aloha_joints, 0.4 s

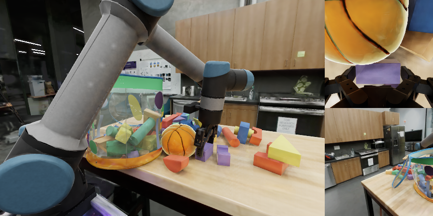R joints -37 -123 -87 118 -95 66, 364 303 27, -10 3 -99, 22 98 1, 85. Camera 455 -234 284, -42 89 -19, 90 43 -2
[-0.642, -2.143, -1.524, 2.058, -1.665, 1.147, 1.00]

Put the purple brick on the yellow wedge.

[-0.641, -2.146, -1.525, 2.058, -1.665, 1.147, 1.00]
